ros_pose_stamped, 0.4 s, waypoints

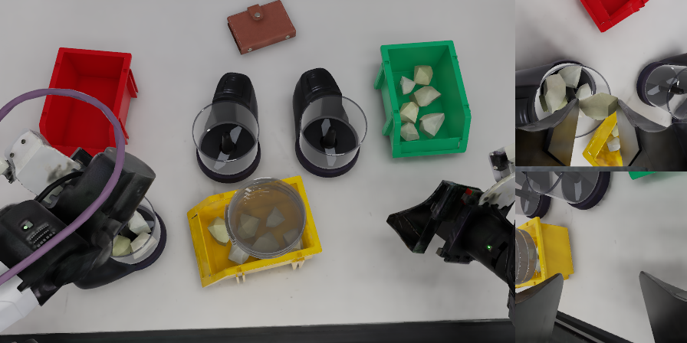R 218 -212 105, 70 44 -56, 6 -82 -56, 85. L 240 209 148, 62 25 -74, 67 -66 34, 41. Camera -1 13 868, 36 0 -93, -1 -100 0
right_pose: {position: {x: 0.2177, y: -0.2123, z: 0.1051}, orientation: {x: -0.880, y: 0.086, z: -0.370, w: 0.284}}
right_gripper: {position: 0.0850}
left_pose: {position: {x: 0.2395, y: 0.2092, z: 0.1485}, orientation: {x: 0.837, y: 0.414, z: 0.358, w: 0.027}}
left_gripper: {position: 0.0409}

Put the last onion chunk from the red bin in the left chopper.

right_pose: {position: {x: 0.2178, y: -0.2122, z: 0.1053}, orientation: {x: -0.880, y: 0.086, z: -0.371, w: 0.285}}
left_pose: {position: {x: 0.2411, y: 0.2184, z: 0.1417}, orientation: {x: 0.832, y: 0.407, z: 0.377, w: 0.007}}
left_gripper: {position: 0.0355}
